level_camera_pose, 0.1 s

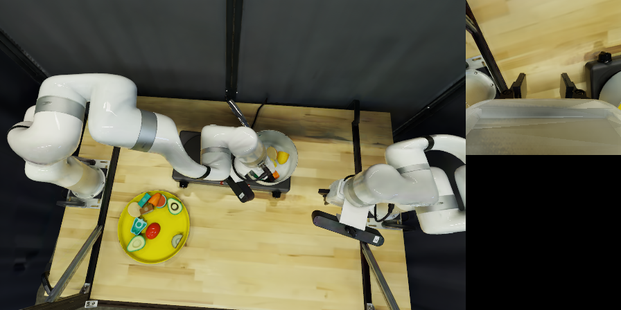R 316 882 137, 0 100 0, -94 0 33, 46. L 113 945 259, 29 96 2, 57 -15 -81, 33. Camera 1084, 1 95 31, 100 -1 0
R579721284500600500406500533046 L528736315529596502557485419033

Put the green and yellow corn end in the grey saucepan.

L528736315529596502557485419023
